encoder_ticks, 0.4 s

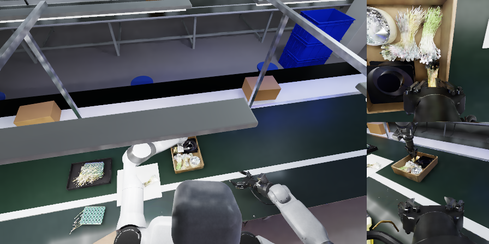R joints -151 13 95 117 59 -13 -27, 407 -295 141, 55 54 -64, 70 -71 1, 87. L joints 148 81 -85 -56 10 -24 55, 664 97 23, 24 15 -96, -23 97 9, 19. Camera -71 15 1257, 63 2 -78, 4 -100 1
334,2195,3134,3377,2720,1898,1741,87,3728,2971,1087,1412,2160,1780,2670,19

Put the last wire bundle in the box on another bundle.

334,2195,3134,3377,2720,1898,1741,87,3610,2857,1076,1225,2175,1699,2677,40
